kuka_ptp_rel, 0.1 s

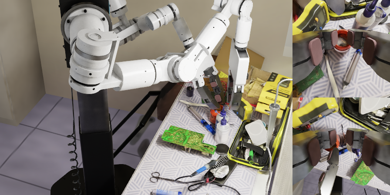R joints 165 -115 59 42 28 -114 -130, 575 -131 113, 0 2 -100, -14 -99 -2, 33. L joints -112 -104 157 -102 -1 91 -27, 533 -82 81, 40 -41 -82, -71 -70 0, 35. Torso joints 362. Base. Camera 4 -1627 1310, 11 80 -60, 99 -14 0

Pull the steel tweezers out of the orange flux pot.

R: PTP_REL {A1 0.02, A2 0.60, A3 -2.04, A4 0.06, A5 2.73, A6 0.42, A7 0.73}
R: GRIP(33.0)
L: GRIP(34.2)
